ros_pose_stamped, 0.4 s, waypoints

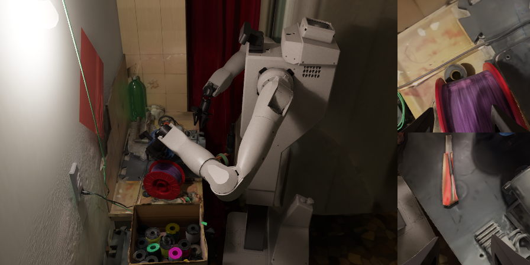R 389 -208 199, 26 46 -85, 87 -50 0, 43. L 564 201 260, 45 -20 -87, -38 -92 1, 48. Camera 127 1578 1379, 12 -82 -56, -99 -14 0
right_pose: {position: {x: 0.3886, y: -0.2077, z: 0.1986}, orientation: {x: -0.831, y: -0.482, z: -0.240, w: 0.139}}
right_gripper: {position: 0.0429}
left_pose: {position: {x: 0.5641, y: 0.2015, z: 0.2597}, orientation: {x: 0.948, y: -0.186, z: 0.250, w: 0.056}}
left_gripper: {position: 0.0476}

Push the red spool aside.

right_pose: {position: {x: 0.3887, y: -0.2079, z: 0.1984}, orientation: {x: -0.832, y: -0.482, z: -0.239, w: 0.139}}
right_gripper: {position: 0.0437}
left_pose: {position: {x: 0.5523, y: 0.1984, z: 0.2413}, orientation: {x: 0.952, y: -0.172, z: 0.250, w: 0.048}}
left_gripper: {position: 0.0000}
